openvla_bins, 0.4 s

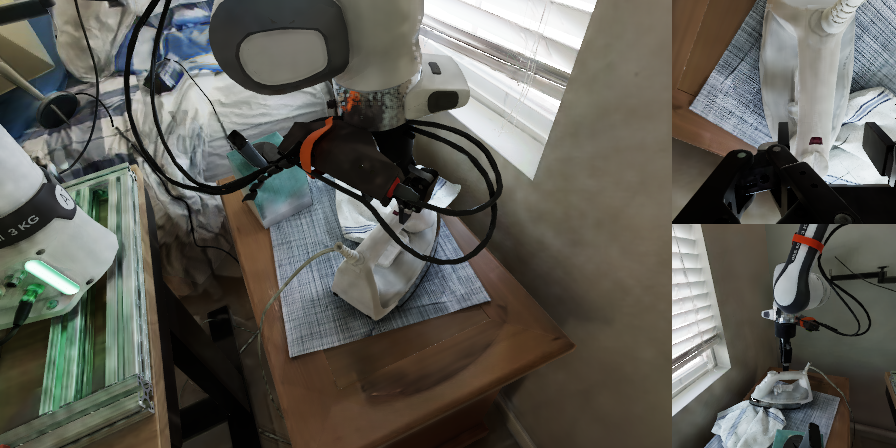R 71 -24 528, 15 59 79, -77 -43 47, 57. Camera 551, -12 -67 -74

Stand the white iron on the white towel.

132 147 150 128 129 128 168
